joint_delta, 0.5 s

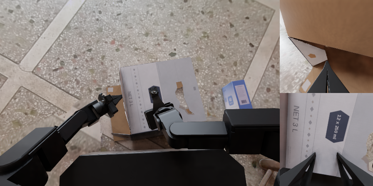R joints -41 19 95 -100 -68 -67 44, 331 -34 170, 27 10 -96, 30 -95 -1, 56. L joints 29 -25 -76 46 32 -18 36, 422 97 98, 51 -82 -26, -85 -53 -3, 0. Camera 226 64 950, 23 -5 -97, -5 -100 4

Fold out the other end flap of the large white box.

R504502500504498499501501 L494553505470503511497500
